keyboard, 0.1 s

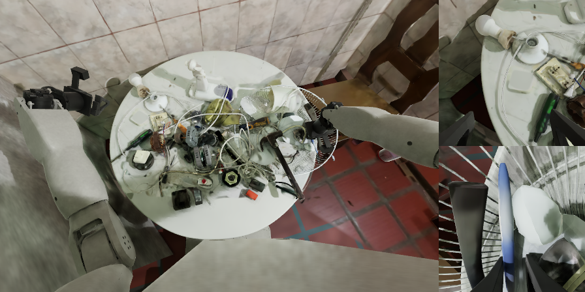R 402 874 376, -2 100 1, -98 -2 -18, 20. L -430 666 426, 24 79 56, 92 0 -39, 72. Base. Head 0 69. Camera 914, 0 94 35, 100 0 0

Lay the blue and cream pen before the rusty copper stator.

R> a1 r1 w1
